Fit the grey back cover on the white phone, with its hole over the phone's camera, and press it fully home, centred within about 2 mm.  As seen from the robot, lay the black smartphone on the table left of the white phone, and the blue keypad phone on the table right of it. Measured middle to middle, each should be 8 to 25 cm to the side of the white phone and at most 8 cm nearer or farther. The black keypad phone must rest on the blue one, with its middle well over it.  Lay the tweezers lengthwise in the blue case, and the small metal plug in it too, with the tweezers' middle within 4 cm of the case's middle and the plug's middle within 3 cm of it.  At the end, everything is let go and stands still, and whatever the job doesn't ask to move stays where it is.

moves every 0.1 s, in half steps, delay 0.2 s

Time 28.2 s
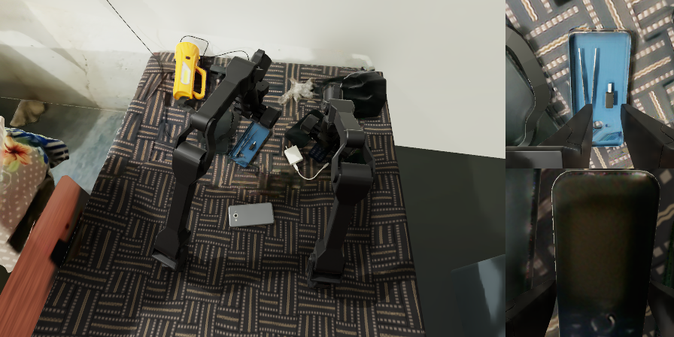C560 R566711395512597519578502437058 L501685403510598519584502446019

R500500500500500500488
R500500500500500500488
R500498500500500500488
R497500499500500500494
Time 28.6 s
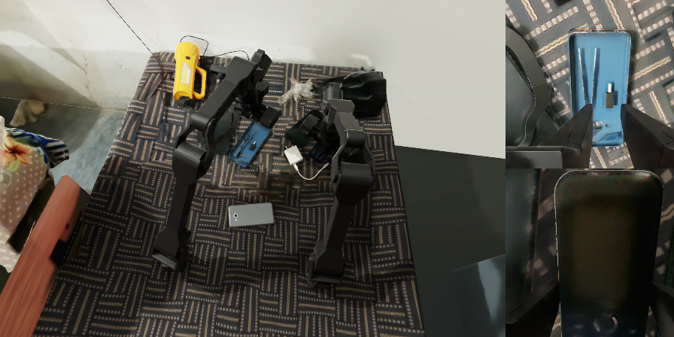C560 R566711395512597519578502437053 L501685403511598519584502446019

R501500502500500500494
R500500500500500500494
R500500500500500500504
hold
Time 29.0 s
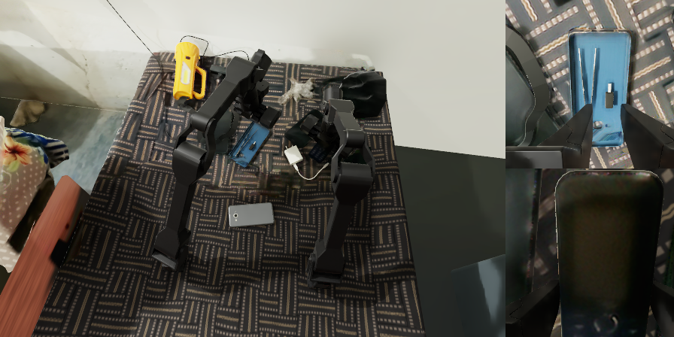C560 R566711395512597519578502437053 L501685403511598519584502446019

hold
R497486493
R493470488
R480462459496496501500
R466460434493494503500
R451476401488490502500
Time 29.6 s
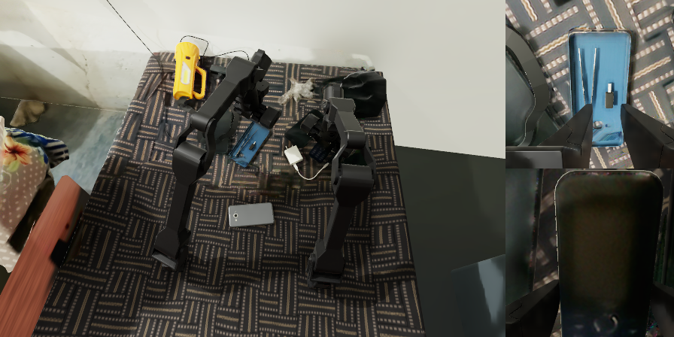C560 R565708393512598518578502437053 L501685403510598519584502446019

R442488383488488502500
R439504376486488503500
R438510374486488503500
R439516376487486505500
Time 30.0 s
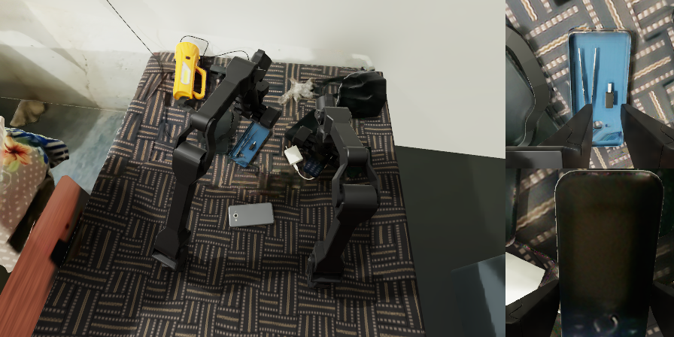C560 R555703373510599512582498443053 L501685403510598519584502446019

R439518376487486505500
R440528379486488503500
R442536383486488503500
R457544412490492502500
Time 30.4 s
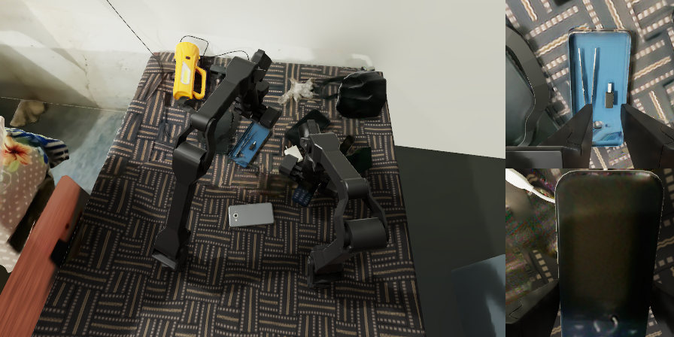C560 R543706348506600503587496451053 L501685403510598519584502446019

R468546435493494503500
R482542466
R493538483
R499520496
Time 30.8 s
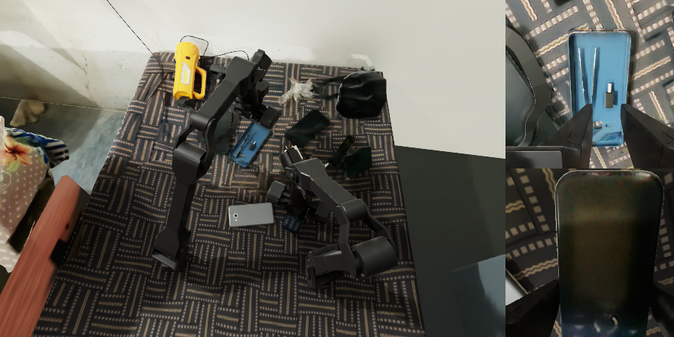C560 R535714331505600497590494456053 L501685403510598519584502446019

R500506500
hold
hold
hold
